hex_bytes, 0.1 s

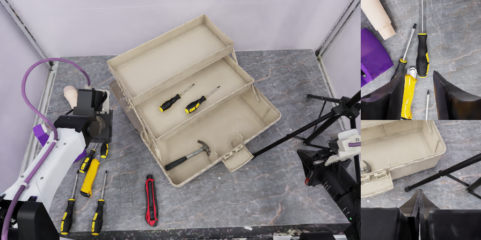R 294 596 211, -25 31 92, 96 0 27, 0. L -269 743 322, -16 88 46, 99 16 3, 35. Camera 842, -1 89 45, 100 1 0

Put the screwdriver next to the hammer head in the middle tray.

800800800800800800FFF8008008008008008009A5
